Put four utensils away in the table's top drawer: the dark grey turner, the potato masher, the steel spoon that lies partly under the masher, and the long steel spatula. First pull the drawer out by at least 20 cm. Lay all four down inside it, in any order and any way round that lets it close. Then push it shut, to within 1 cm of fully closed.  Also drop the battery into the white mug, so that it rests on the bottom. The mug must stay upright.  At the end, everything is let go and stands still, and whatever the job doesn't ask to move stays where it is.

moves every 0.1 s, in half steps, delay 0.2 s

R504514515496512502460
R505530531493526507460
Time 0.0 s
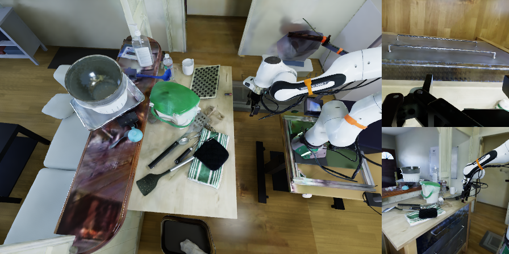C564 R588733392496599484502484401088e695624363

R509552553485544511460
R512568570480558515460
R515578579474566516463
R515580582473570517472
R512580583469568520481
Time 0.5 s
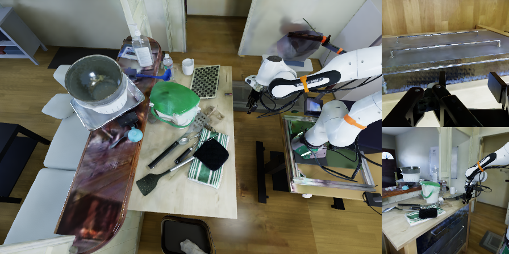C564 R589740399487597479484477404054e693624364

R510580583469564520490
R508578585466562520500
R506578585464560519500
R502578587462556519500
R496576588459554520500
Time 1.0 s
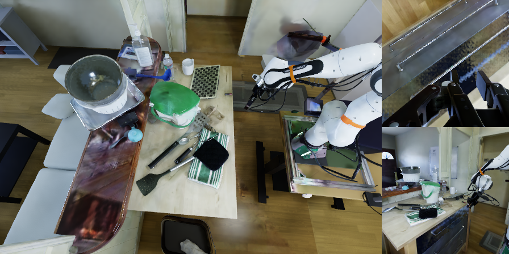C564 R592754412464587468450453428030e684625370

R491572589455548522500
R488570592451544524500
R478572585451540527500
R470574577451536527500
R450576550455528525500
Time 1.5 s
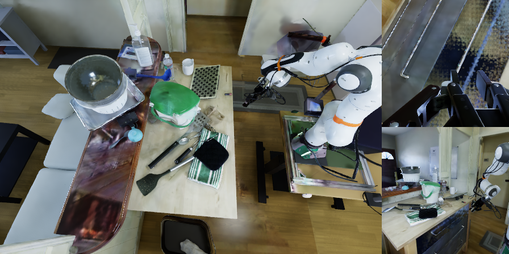C564 R594766424440570461439429466030e665631378

R430578526461522524500
R411572498469516520500
R402564479476512517500
R407552473485506514500
R414538476489504512500
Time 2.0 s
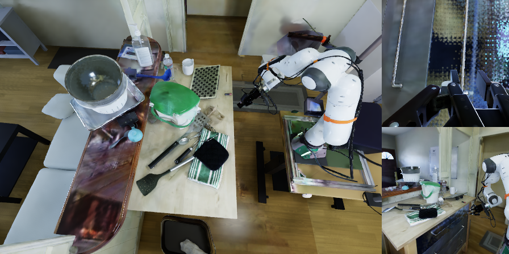C564 R586779429424550458446416498030e646645391

R428526483495502511500
R439520489497502508500
R460510498498502506500
R473506503
R484500508
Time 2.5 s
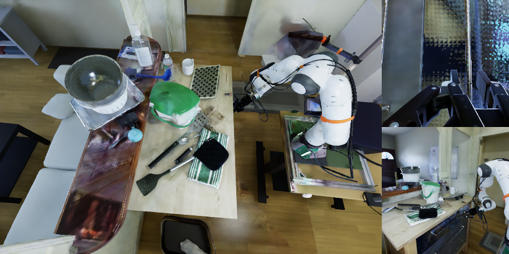C564 R572787423422544456449414504030e638653393

R489498509
R490498507
R490498507
R491498506
R493500503
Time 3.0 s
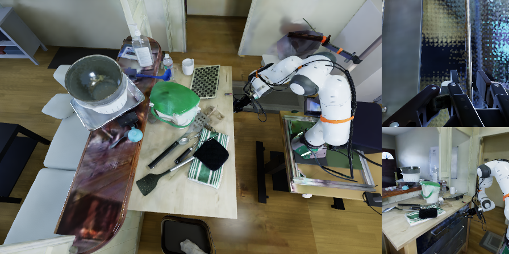C564 R571787423421544457450414504030e637654393

R497500500
R498500499
hold
hold
hold
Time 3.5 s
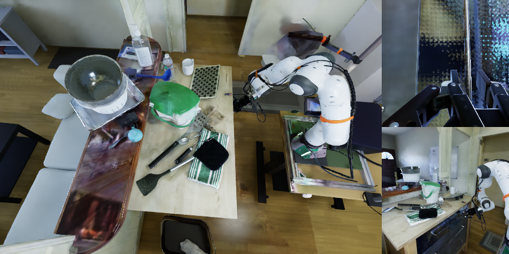C564 R570787424421543457451413505030e636655394

hold
R502498501502500501470
R502498501502500501470
R500496500500500500473
R500496500500500500482
R534498497499500494490
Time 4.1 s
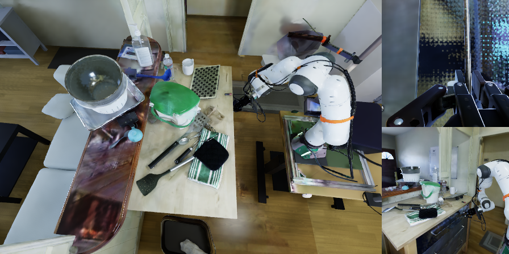C564 R570787424420543457451413504014e637655394

R568500494500500490490
R615500491499500484489
R660500486498500479490
R694500483499500474490
R712502482498502472490
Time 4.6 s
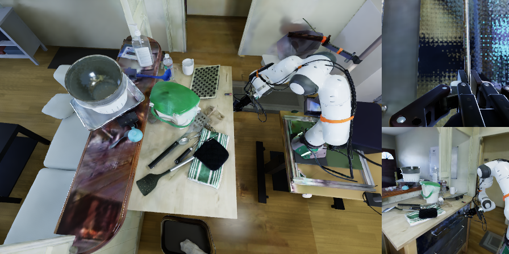C564 R576787423422544456449414504011e639653394

R715502481499504470490
R709502482500504468490
R701502484502504470490
R695502484502502470490
R685502485502502470490
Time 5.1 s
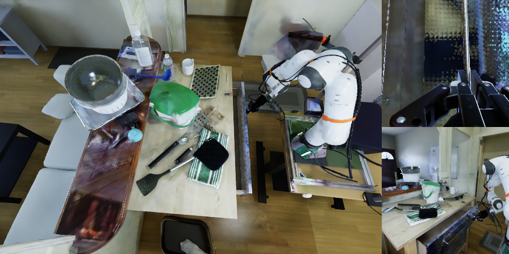C564 R605787421427552455440420506011e647647395

R678502484502502470490
R650502486504502473490
R624502488503500478490
R583502493504500483490
R551502494504500488490
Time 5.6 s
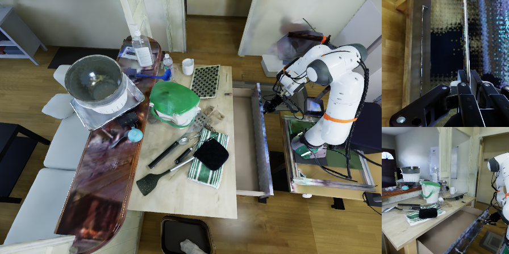C564 R633787419434560455430429507011e655642396

R531502498504500488490
R524502497503498490490
R522502496503498490490
R522502496503498490490
R521502498503500490490
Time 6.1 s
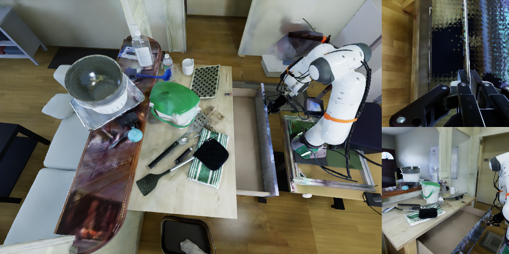C564 R639787418435562455429430507011e658641396

R518502498501500491490
R514502498
R508502499
hold
hold
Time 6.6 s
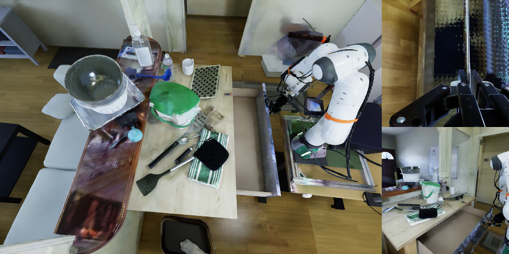C564 R641787418438565456426433506011e659639394

hold
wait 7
R498502499499500502529
R498500499499500502529
R512478511499500502528
R524450525499498504520
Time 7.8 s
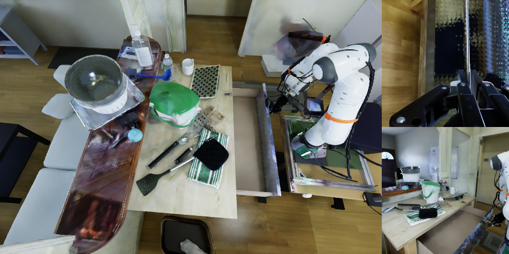C564 R642787418439565456425434506016e660639394

R520404537497496510511
R504360542496494519500
R479324539494494525500
R461304531494494530500
R431314514495496521500
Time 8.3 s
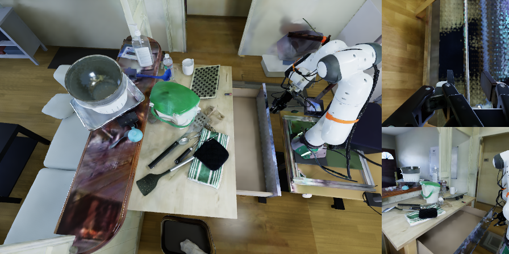C564 R649776422441564451425434505040e668635390

R412330499497500515500
R377358476500504500500
R356384461505510489500
R336406444510514480500
R327416433512516477500
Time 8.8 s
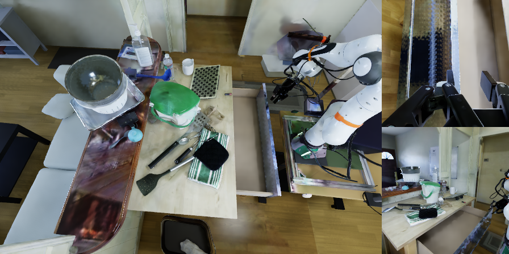C564 R634752424440562449425434508040e690626375

R331426426511516474500
R337434426511518471500
R341444423510520473500
R344452423510520473500
R346458417506522475500
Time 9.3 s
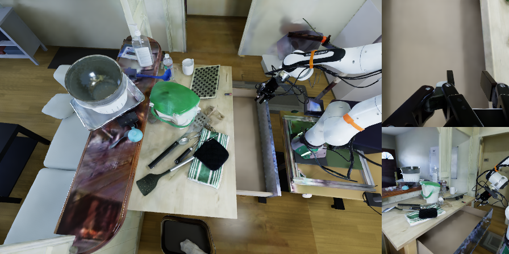C564 R605741414448575458415448512040e701625364

R344462416505524476500
R345468411502526480500
R344478409501526481500
R346488402500528483500
R348494396499528484500
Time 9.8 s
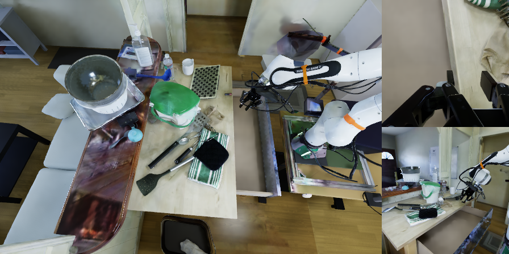C564 R577734396456584468411462524040e695624361

R350498390497530488500
R350500386495532489500
R352500384494532491500
R350500383494532491500
R348500382493532493500
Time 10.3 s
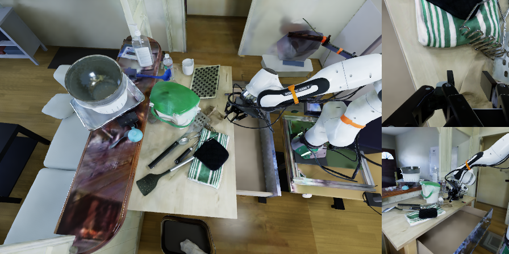C564 R549732372458588477415471544040e678625360

R347500381493534493500
R345502380492534494500
R345502380492534494500
R343502379492534497500
R342502377492534497500
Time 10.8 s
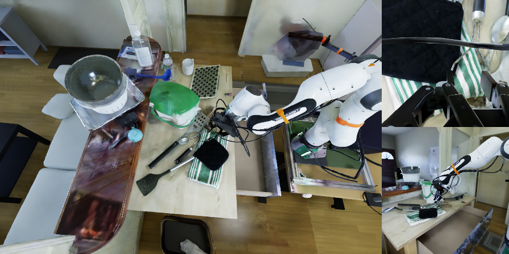C564 R527732351458589483424476560040e662629358

R341500379493536495500
R341502382493536495500
R356502395495532494500
R367502408497528493500
R391500429497522493500
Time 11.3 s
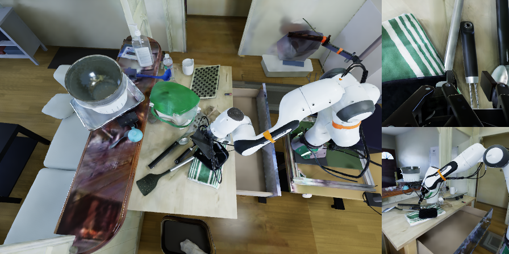C564 R500733325456589489441480578040e641641350

R408498447499518494500
R435496471501512496500e453560459
R458496490501508496500e471540472
R478494497
R490494497
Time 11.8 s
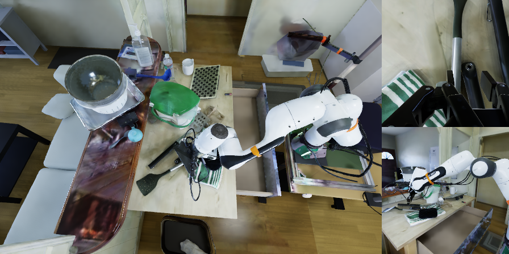C564 R487734315456589492449482584040e630652342

R497492498
R498492499
R500494497
R500498497
hold
